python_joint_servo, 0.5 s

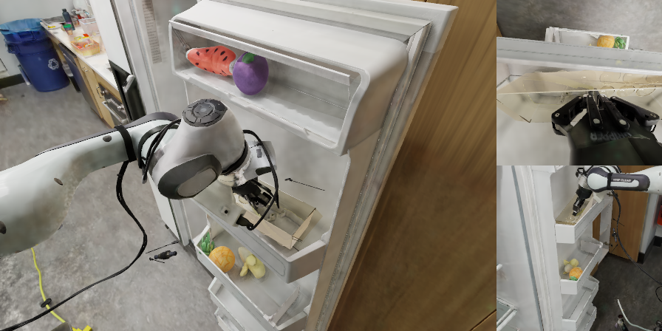R joints 5 20 -13 -79 11 118 -19, 751 -42 363, 34 6 -94, -16 99 0, 10. Camera 438 -421 915, 47 60 -65, 77 -64 -3
arm.servo_j([0.094, 0.349, -0.222, -1.372, 0.201, 2.065, -0.327])
arm.gripper.move(0.010)

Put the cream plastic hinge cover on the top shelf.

arm.servo_j([0.100, 0.279, -0.215, -1.434, 0.199, 2.137, -0.333])
arm.gripper.move(0.000)
